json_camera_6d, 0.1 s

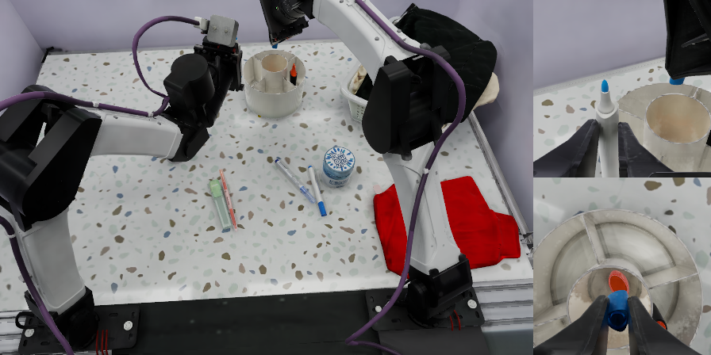R 18 -308 819, -30 -17 94, 90 -38 22, 12. L -63 -253 757, 28 -86 43, 96 25 -12, 11. Camera 718, -1 -52 -85
{"right": {"position": [0.018, -0.308, 0.819], "rotation": [-0.319, -0.910, -0.265, 0.899, -0.379, 0.220], "gripper": 0.012}, "left": {"position": [-0.063, -0.253, 0.757], "rotation": [0.000, -0.446, -0.895, 0.960, 0.250, -0.124], "gripper": 0.011}}

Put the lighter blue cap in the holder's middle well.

{"right": {"position": [0.016, -0.305, 0.827], "rotation": [-0.320, -0.911, -0.258, 0.898, -0.379, 0.225], "gripper": 0.000}, "left": {"position": [-0.063, -0.253, 0.757], "rotation": [0.003, -0.445, -0.896, 0.960, 0.252, -0.122], "gripper": 0.000}}
